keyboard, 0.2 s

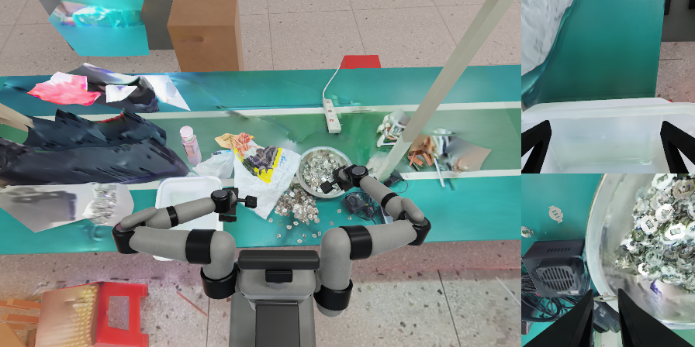R 340 1228 603, 12 99 6, -44 0 90, 20. L -142 1159 464, 1 100 1, -4 1 -100, 89. Camera 1352, -2 88 48, 100 2 0

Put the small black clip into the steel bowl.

R> a12 f16 w40 i1 q2 l1 x7
